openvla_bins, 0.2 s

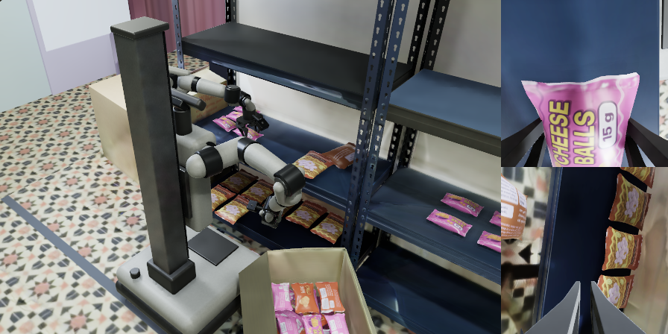R 96 213 1861, 5 28 96, 37 -90 24, 9. L 2 -140 1932, 6 81 59, -79 40 -47, 61. Camera 1592, 0 -83 -56

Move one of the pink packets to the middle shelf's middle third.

128 128 128 128 128 128 23 141 145 128 126 126 126 162
